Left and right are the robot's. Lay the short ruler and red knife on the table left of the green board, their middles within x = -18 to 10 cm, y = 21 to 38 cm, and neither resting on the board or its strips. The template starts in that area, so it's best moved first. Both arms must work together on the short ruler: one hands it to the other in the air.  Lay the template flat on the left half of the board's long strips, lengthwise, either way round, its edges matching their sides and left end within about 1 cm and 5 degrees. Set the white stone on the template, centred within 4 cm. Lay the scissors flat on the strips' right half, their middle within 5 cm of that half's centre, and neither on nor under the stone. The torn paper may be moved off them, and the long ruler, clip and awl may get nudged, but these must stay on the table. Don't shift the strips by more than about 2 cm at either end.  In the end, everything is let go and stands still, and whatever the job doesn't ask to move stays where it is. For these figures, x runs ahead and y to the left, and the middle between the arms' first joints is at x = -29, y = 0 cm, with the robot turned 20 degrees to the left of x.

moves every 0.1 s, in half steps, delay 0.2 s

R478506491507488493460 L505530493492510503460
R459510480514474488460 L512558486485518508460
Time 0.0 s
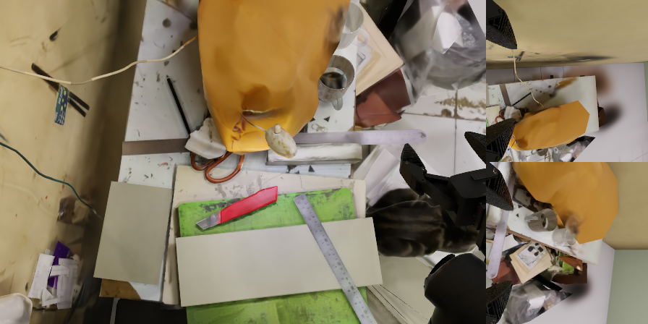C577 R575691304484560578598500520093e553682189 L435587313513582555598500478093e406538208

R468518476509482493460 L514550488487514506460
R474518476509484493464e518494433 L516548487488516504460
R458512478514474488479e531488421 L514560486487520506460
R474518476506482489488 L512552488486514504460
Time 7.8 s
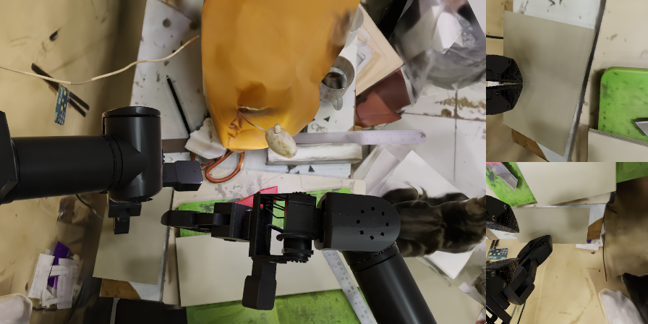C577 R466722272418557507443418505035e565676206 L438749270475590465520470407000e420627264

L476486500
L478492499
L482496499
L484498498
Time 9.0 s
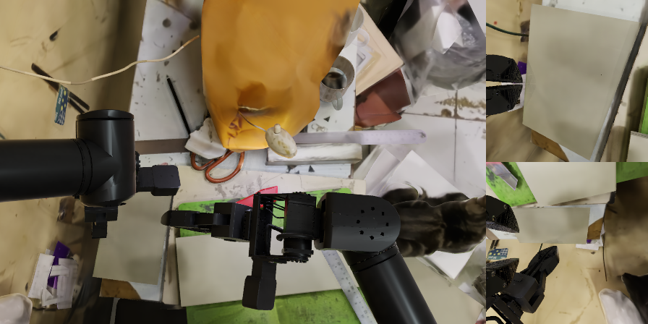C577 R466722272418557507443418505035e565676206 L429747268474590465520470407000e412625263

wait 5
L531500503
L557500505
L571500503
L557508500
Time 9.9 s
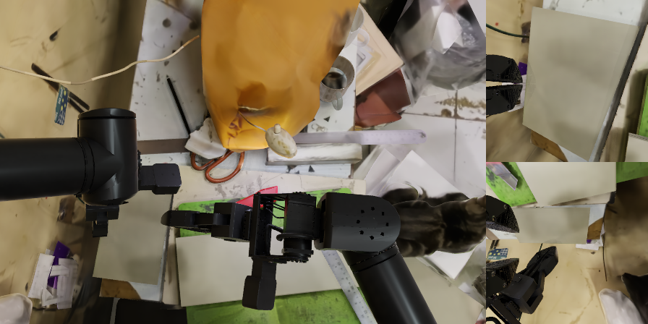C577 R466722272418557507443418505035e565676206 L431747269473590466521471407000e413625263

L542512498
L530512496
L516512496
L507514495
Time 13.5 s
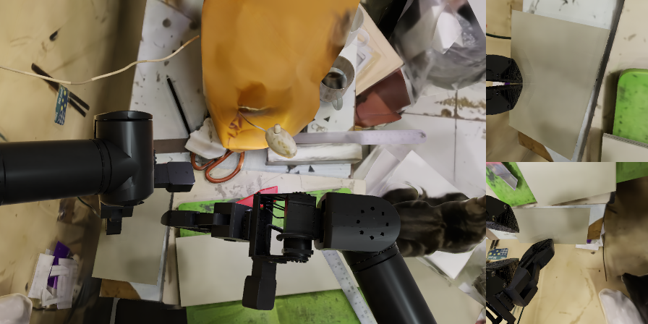C577 R466722272418557507443418505035e565676206 L434749270474590466520470407000e416629263

L491496493
L491496495
L491496495
L487496494
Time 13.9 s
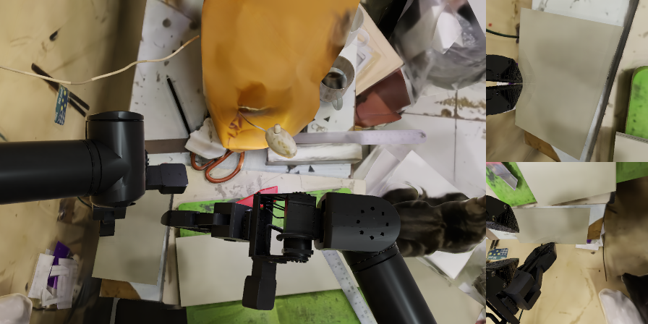C577 R466722272418557507443418505035e565676206 L432748269474590466520470407000e413628263

L487496492
L491496493
L497498496
hold
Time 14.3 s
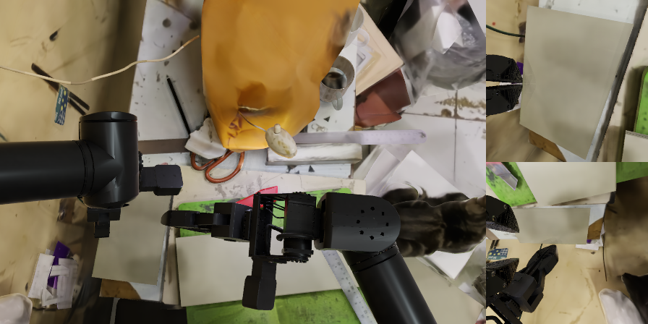C577 R466722272418557507443418505035e565676206 L430747268474590466520470407000e411627262

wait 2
L500506498
L500512498
L500516498
L502512498
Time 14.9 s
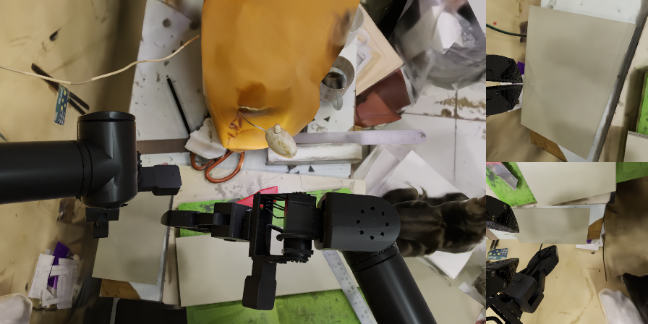C577 R466722272418557507443418505035e565676206 L429748268474590466521471407000e411627262

L502508498
L502508498
L502510498
L503508495
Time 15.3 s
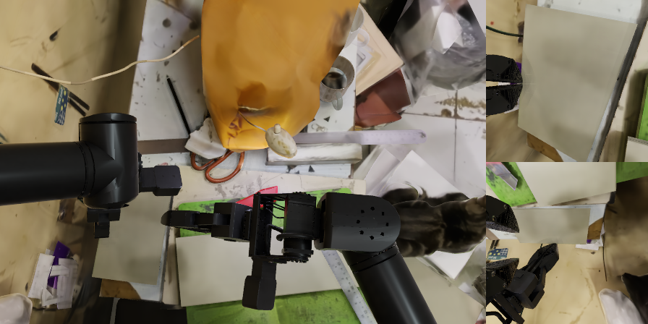C577 R466722272418557507443418505035e565676206 L429749268474590466521471407000e411628262

L503508495
L503506495
L504506497
L504504497
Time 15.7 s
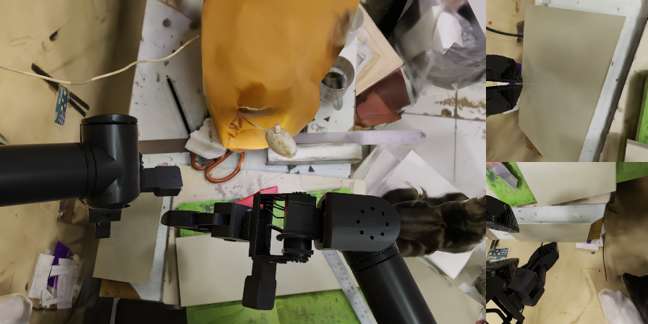C577 R466722272418557507443418505035e565676206 L429750268474590466521471407000e412629262

L504502497
L501502496
L501502496
L502502498
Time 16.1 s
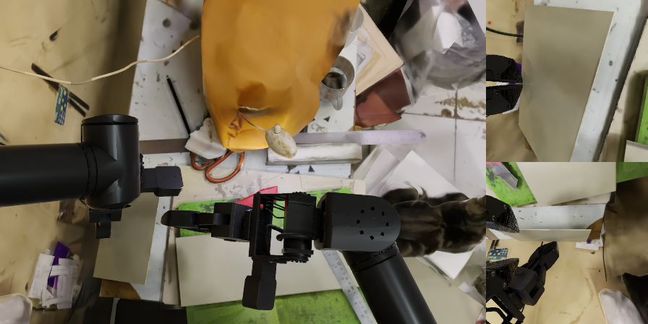C577 R466722272418557507443418505035e565676206 L429751268474590466521471407000e412629262

hold
hold
hold
hold
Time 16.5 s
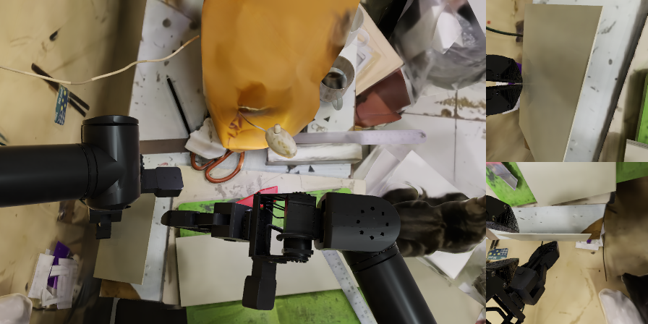C577 R466722271418557507443418505035e565676206 L430751268474590466520470407000e412629262

hold
hold
hold
R487522508500502502500
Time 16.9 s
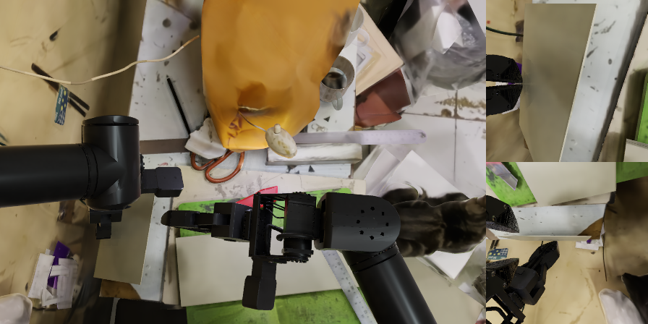C577 R466722271418557507443418505035e565676206 L430751268474590466520470407000e412629262

R472546518503504506500
R466554517503504506500
R472546514
R479530509500502502500
R481520507
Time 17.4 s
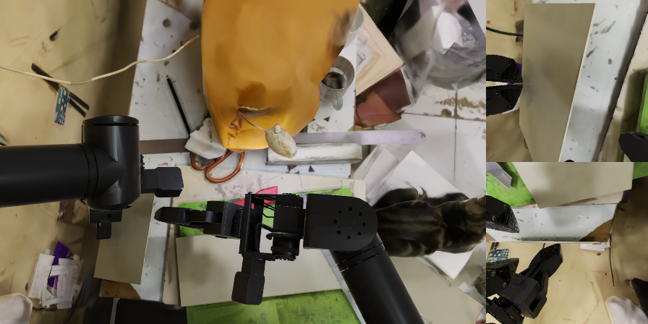C577 R461730275417554510446416505035e561676208 L430751268474590466520470407000e412629262

R478518503e496496515
R478514503e498494516
R488510500
R492510501
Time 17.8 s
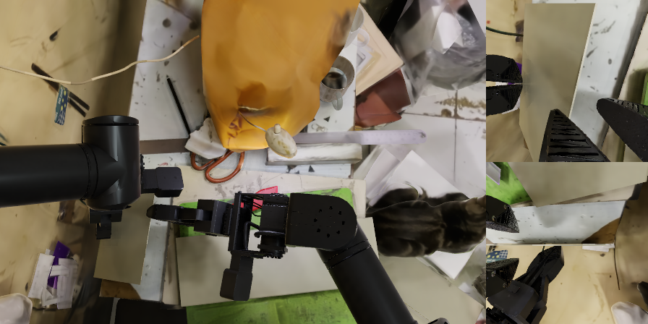C577 R457734276416553511447415505035e559676210 L430751268474590466520470407000e412629262

R490508501
R488508502
R488508502
R490508501
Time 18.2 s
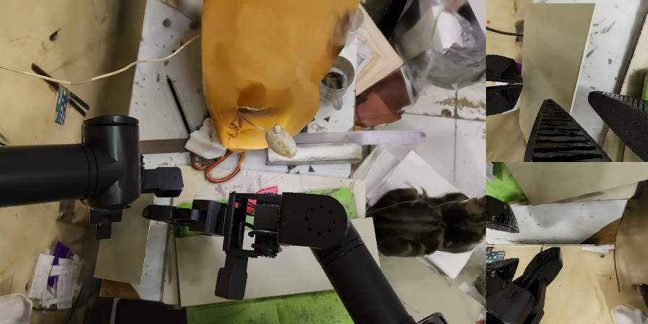C577 R455736276416554511447416505035e558676211 L430751268474590466520470407000e412629262

R490508501e506494511
R494504501e510492513
R500504498
hold
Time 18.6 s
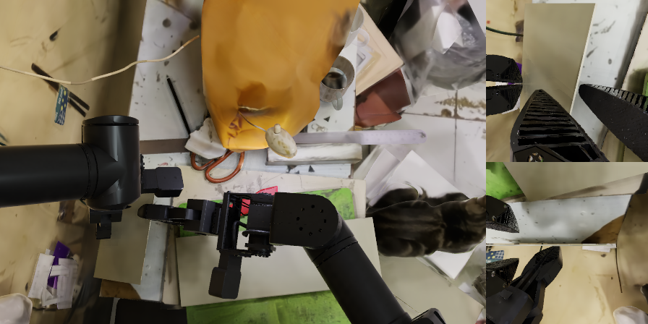C577 R453737277416553511447415505035e557676213 L430751268474590466520470407000e412629262

hold
hold
R500500502500500500465
R500500502500500500465
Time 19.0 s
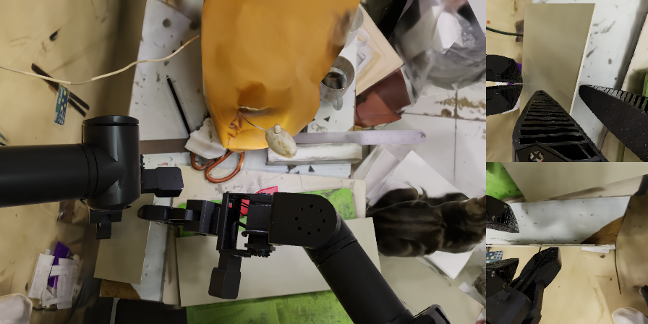C577 R452738276416554511447416505035e557675213 L430751268474590466520470407000e412629262

R500500500500500500474
R500500498500500500494
hold
hold
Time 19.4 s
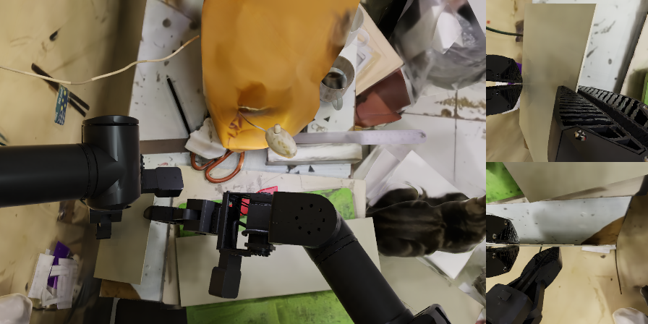C577 R453738277416554511447416505002e557675214 L430751268474590466520470407000e412629262

hold
R525478494500502502499 L500466502
R549456489501504504499 L502434502
R558462479504516512499 L507420521
R548474467505524519499 L511426535
R531494461500516514499 L508450529
